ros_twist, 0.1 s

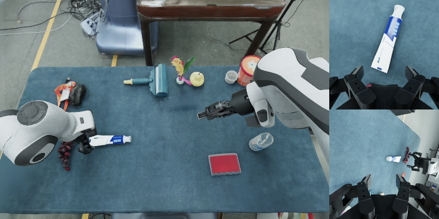R 476 -175 272, -4 71 -71, -21 68 70, 51. L 458 276 102, 8 -6 -99, -95 -31 -6, 85. Camera 239 -27 856, 41 -1 -91, -2 -100 0

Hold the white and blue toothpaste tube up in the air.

right_twist: {linear: {x: 0.003, y: 0.002, z: 0.002}, angular: {x: 0.01, y: 0.02, z: 0.02}}
right_gripper: {position: 0.051}
left_twist: {linear: {x: 0.014, y: -0.058, z: -0.031}, angular: {x: 0.12, y: 0.05, z: -0.48}}
left_gripper: {position: 0.085}
